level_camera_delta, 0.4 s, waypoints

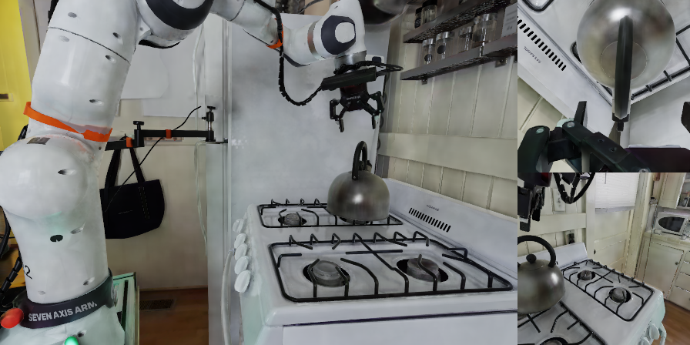R 304 1 793, 25 95 17, -82 12 55, 89. Camera 293, 0 17 99, 100 -2 0

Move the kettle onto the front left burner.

R509495501499498498500
